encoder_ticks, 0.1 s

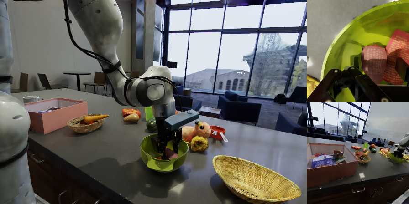R joints -11 2 -25 -146 -15 155 -84, 384 -301 43, 3 -19 -98, -87 48 -12, 62. Camera -127 -444 382, 89 39 -23, 41 -91 4
1922,2076,1760,386,1878,3811,1090,62

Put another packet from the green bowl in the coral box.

1922,2093,1759,397,1874,3815,1092,62
